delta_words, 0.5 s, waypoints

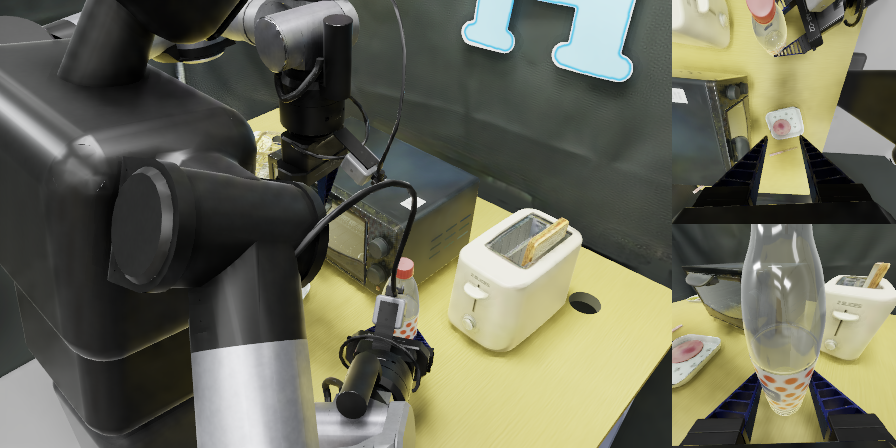R 100 725 662, 23 31 92, 97 -1 -24, 58. L -36 543 738, 2 100 0, -63 1 -77, 49. Camera 821, 0 61 79, 100 0 0

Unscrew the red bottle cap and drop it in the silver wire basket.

R left 90 down 10 away 32 ccw 10 close 7 L right 41 down 4 near 47 cw 14 tipleft 1 open 1
